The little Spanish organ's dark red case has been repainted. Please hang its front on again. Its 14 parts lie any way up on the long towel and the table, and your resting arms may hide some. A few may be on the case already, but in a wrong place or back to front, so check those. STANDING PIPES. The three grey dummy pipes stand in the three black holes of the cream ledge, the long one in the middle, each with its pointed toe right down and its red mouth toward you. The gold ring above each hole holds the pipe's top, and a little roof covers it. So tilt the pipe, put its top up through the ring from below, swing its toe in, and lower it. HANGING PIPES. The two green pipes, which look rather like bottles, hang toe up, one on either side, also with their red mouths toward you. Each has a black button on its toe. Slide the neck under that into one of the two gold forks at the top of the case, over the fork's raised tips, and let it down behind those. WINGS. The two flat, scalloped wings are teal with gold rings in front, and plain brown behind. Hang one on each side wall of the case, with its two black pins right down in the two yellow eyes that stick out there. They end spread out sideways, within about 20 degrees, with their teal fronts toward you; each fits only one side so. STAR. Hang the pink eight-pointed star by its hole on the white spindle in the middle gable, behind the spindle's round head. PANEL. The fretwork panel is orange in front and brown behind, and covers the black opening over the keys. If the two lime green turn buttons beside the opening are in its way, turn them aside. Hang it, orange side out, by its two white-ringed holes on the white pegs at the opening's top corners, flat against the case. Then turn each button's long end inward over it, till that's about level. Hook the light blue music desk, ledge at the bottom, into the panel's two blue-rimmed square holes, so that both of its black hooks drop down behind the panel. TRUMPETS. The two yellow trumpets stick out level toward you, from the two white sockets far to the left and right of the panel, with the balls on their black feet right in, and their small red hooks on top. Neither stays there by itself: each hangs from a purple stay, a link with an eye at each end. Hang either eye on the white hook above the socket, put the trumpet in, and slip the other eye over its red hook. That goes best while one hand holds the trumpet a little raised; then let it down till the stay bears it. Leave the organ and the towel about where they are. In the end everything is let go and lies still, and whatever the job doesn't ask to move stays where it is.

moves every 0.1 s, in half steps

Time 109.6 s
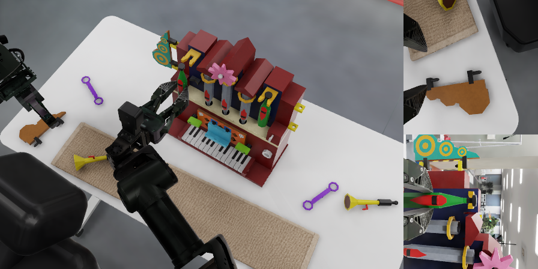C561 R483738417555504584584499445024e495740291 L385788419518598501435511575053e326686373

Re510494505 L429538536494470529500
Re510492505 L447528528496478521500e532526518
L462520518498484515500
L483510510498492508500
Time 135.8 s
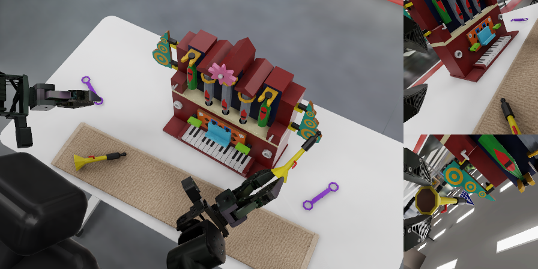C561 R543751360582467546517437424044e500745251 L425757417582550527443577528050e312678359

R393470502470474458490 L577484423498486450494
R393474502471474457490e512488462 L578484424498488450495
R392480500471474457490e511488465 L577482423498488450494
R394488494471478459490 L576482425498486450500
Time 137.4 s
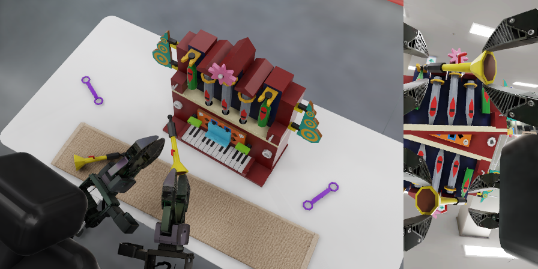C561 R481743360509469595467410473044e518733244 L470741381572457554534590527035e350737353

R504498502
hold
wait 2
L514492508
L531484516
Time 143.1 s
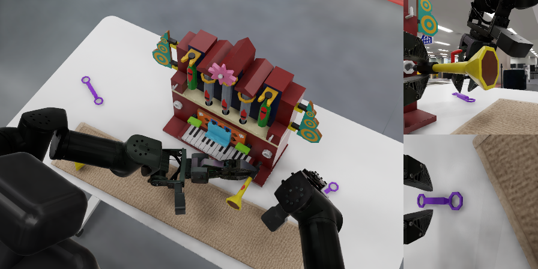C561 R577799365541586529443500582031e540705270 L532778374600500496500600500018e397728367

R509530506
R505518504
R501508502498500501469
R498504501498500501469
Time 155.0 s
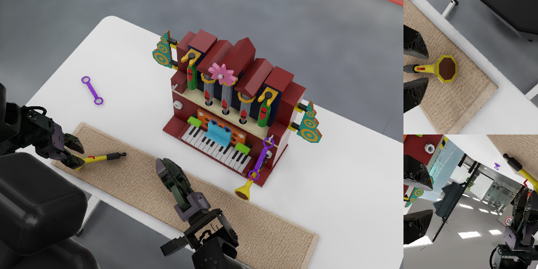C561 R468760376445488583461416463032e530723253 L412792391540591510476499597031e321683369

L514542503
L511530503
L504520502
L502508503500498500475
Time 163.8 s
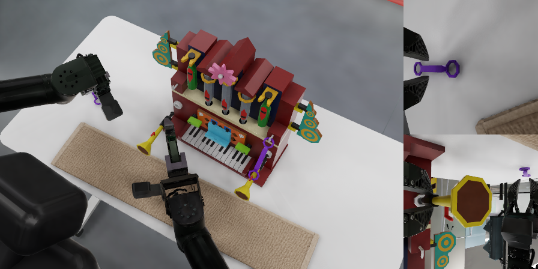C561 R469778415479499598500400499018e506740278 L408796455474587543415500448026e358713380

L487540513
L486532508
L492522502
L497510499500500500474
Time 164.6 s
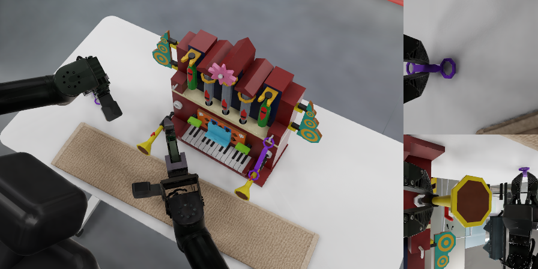C561 R469778415479499598500400499018e506740278 L407801457474586543415501447011e360714380

L498504497500500500489
L498504497
L498504497
L498504497
L498504497
L498504497
L498504497
L498504497
L498504497
L498504497
L498504497
L498504497
L498504497
L498504497
L499490498
L498476501
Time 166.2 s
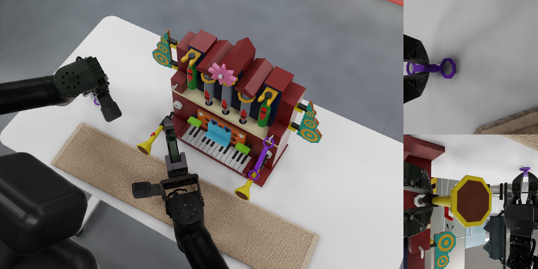C561 R469778415479499598500400499018e506740278 L406801457474587543415500447011e359713380

L504442502
L508410505503502498490
L533396492508514493490
L553398475511526491490
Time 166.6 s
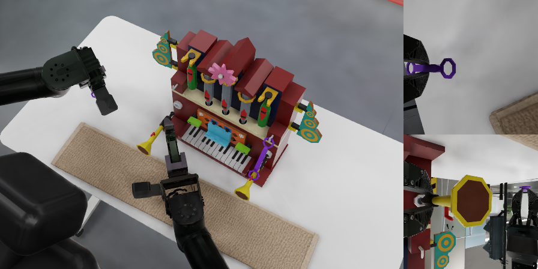C561 R469778415479499598500400499018e506740278 L409786454478586546412502453011e353708381

L570400462514534489490
L575400457515538491490
L580402451515542491490
L584406449516542488490
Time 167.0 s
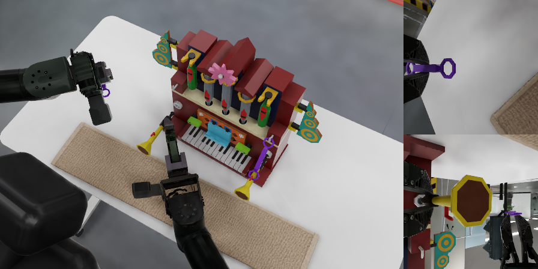C561 R469778415479499598500400499018e506740278 L424768444498582557403511480011e345703380

L586412445518544487490
L590420443519546489490
L594432438519548489490
L596440435519550486490
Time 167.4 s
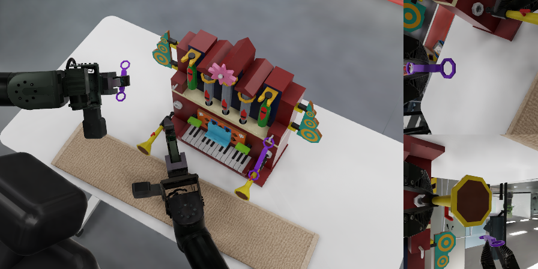C561 R469778415479499598500400499018e506740278 L440755433521575563402519510011e341700380

L597458432519552486490
L596470430519552489490
L584484437515544491490
L574490448515538491490
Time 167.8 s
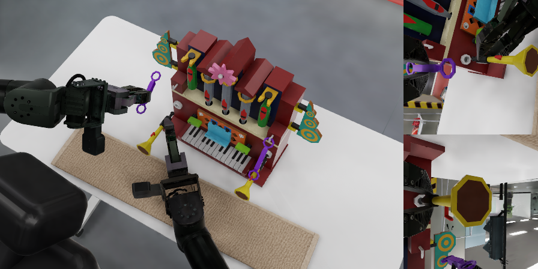C561 R469778415479499598500400499018e506740278 L461749418552563558417524550011e341700380

L554494462512528493490
L538498470507520496490
L519496486503510498490
L506496499e502510496
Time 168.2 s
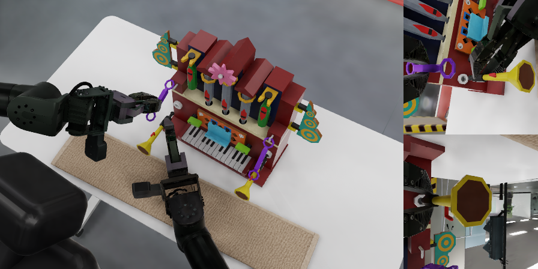C561 R469778415479499598500400499018e506740278 L468750413560559553424524560011e343701380

L502494503e501510497
L502494503
L502494503
L502492503
L502494503
L502494503
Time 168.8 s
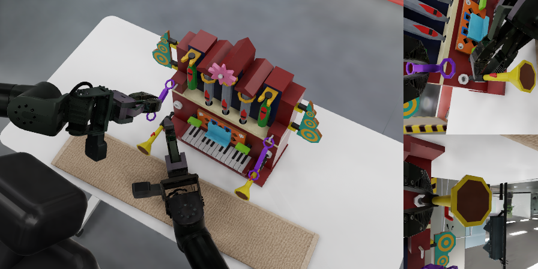C561 R469778415479499598500400499018e506740278 L468749413560559553424524560011e343702379

L501496502
hold
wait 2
R505498511 L502506503
R510498524497500499490 L507512508499502498490
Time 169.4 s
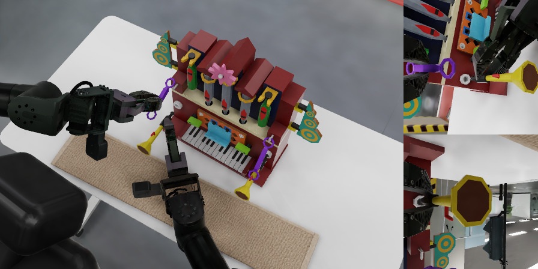C561 R469779416479499598500400499018e506740278 L468749414561559554424523560012e343702379

R515494524 L509516506
R513494518 L506520506497500499490
R510498513 L504522500
R508498514 L502526499
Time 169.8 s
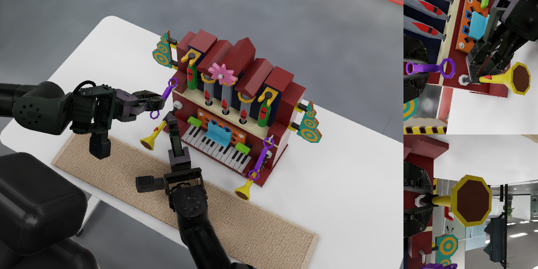C561 R471778419479500598500400500018e506739281 L470752416562558553425525561012e344704379

R509496515 L500528496
R509498515 L498528497
R508498509 L496526493503502498490
R505498504 L496522493507502496490
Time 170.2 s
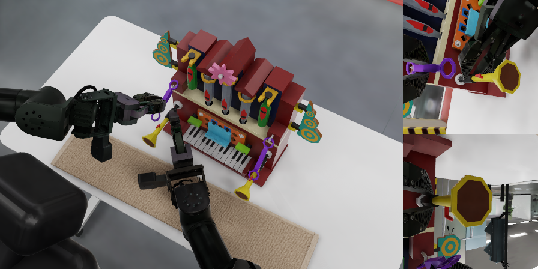C561 R472778421479500598500400500018e505739283 L470755416563556554425525562012e344706378

L493526488505500497490
L494522487504500495490
L495518489
L496514493
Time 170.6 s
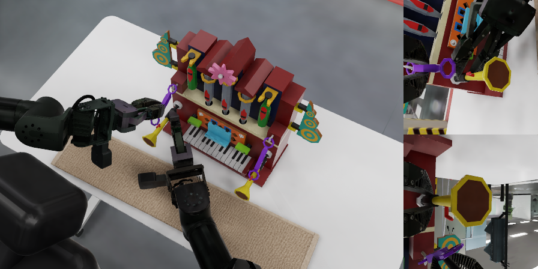C561 R472778422479500598500400500018e505738283 L469758415564552556426525562012e342708377

L498504497
L498504497
L498504497
L500504496
L501504497
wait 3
R500498500497500502490 L500504500504500500490
R500498500492500507490 L501504502508498498490
R499494498489500509490 L500510500511498495490
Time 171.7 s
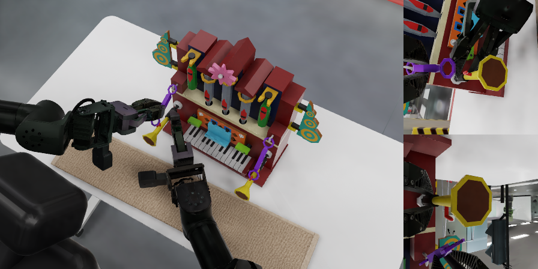C561 R473778422479503598503400504018e506738283 L469758415565549558426523563012e342709376

R499494498486500508490 L501510502512500493490
R499494498488500507490 L500516500509500495490
R500494500489500509490 L498512501509498495490
R500496500492500507490 L500508500507500496490
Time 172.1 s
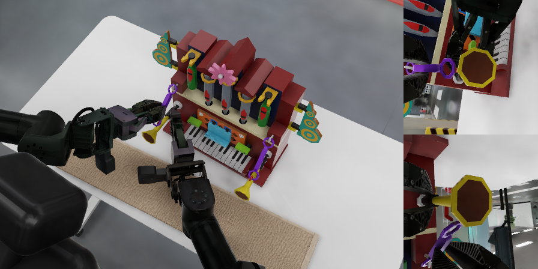C561 R473777422479510597508401512018e508738281 L470759415567541562427522565012e342712374

R499496498495500503490 L500510500503500498490
L499504503
hold
R500500500502500499490 L499502503505500497490
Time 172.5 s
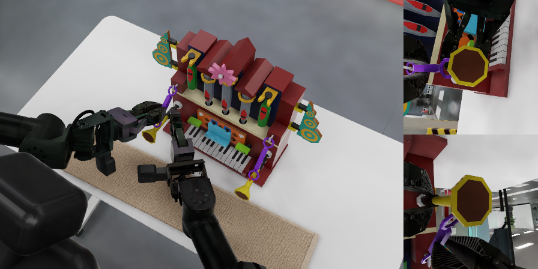C561 R472777422479511597509401514018e509737281 L470760415567540562427522565012e342712374

R500502500503500498490 L500502504509500495490
R500502500509500495490 L499512503509500495490
R500504500510500494490 L502506503512500493490
R500504500510500494490 L501510502512500493490
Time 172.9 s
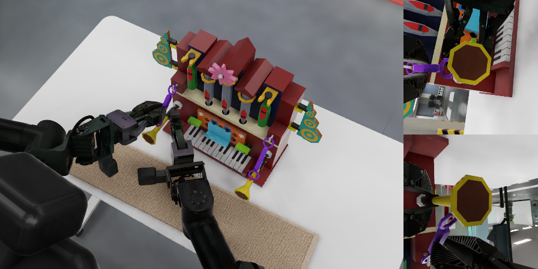C561 R472777422479507597507401509018e508738281 L470761416569533565428520566012e343715372

R500504500509500492490 L501508502512500493490
R500504500509500492490 L502508503510500494490
R500504500509500495490 L502506503509500495490
L501502502505500497490
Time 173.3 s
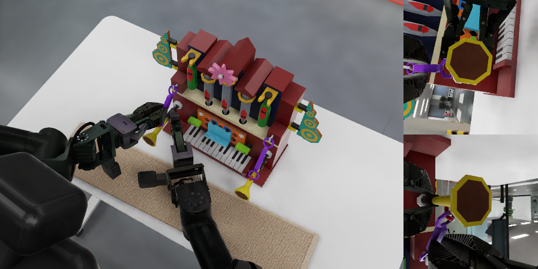C561 R473778422479502598502400502018e506738283 L470762416570525567429519568012e344718371

hold
hold
hold
R500500500500500500514 L500498500502500499514
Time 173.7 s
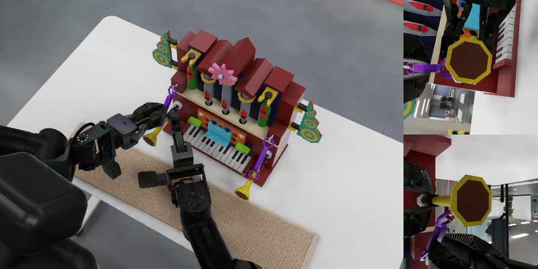C561 R473778422479502598502400502018e506738283 L470762416570524567429519568012e344718371

R500500500500500500510 L500498500502500499511
R499500498500500500508 L500500500500500500509
hold
hold
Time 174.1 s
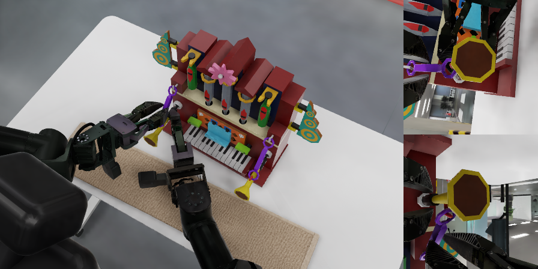C561 R473778422479502598502400502026e506738283 L470762416570524567429518568021e344719370

hold
hold
R503502482 L488496488
R507500465 L475490475
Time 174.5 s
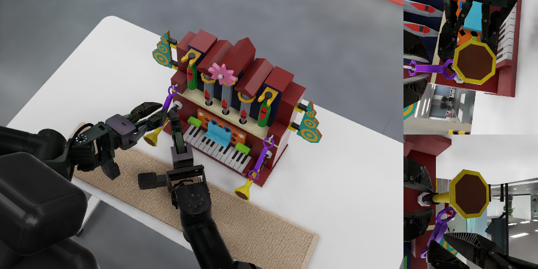C561 R473778419479501598502400502026e508738280 L469761415570524567429519568021e342717370

R516496430499500498507 L446478458500500500508
R521488403500500500507 L426468444500500500508
R525482391498500501519 L415462444500500500522
R525476391498500501516 L413456450500500500518
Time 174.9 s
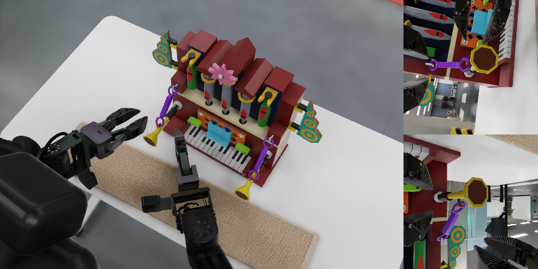C561 R476775404479502598502400502035e515737266 L457755406570523567429518568031e331711367

R520472406500500500520 L422460461498500501523
R517478420500500500513 L436464464498500501515
R511482442500500500512 L454474474500500500515
R510490459500500500508 L465482481500500500509
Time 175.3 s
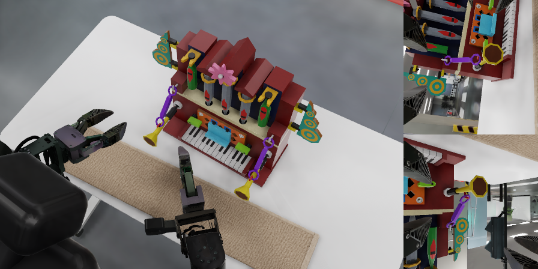C561 R480770387479502598501400502056e521731251 L443748399570524567429518568056e321699363

R505494481500500500505 L482492490500500500505
R503498493 L494498494
hold
hold
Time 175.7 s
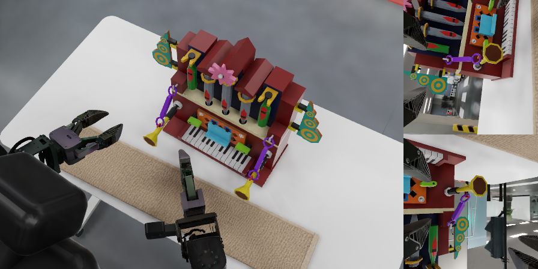C561 R480770385479502598501400502059e522730249 L441747399570524567429518568059e319697363

hold
hold
hold
hold
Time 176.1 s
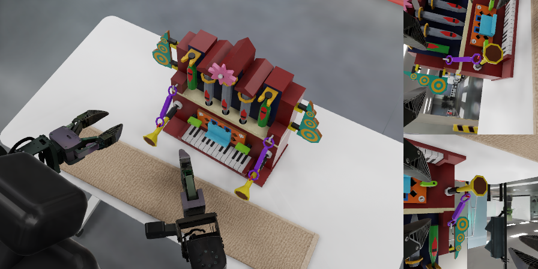C561 R480770385479502598501400502059e522730249 L441747398570524567429518568059e319697363

hold
hold
hold
hold
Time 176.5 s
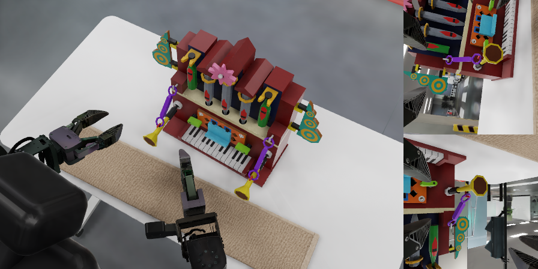C561 R480770385479502598501400502059e522730249 L441747398570524567429518568059e319697363

hold
hold
hold
hold
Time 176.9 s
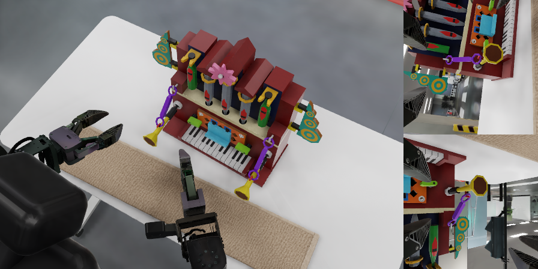C561 R480770385479502598501400502059e522730249 L441747398570524567429518568059e319697363

done
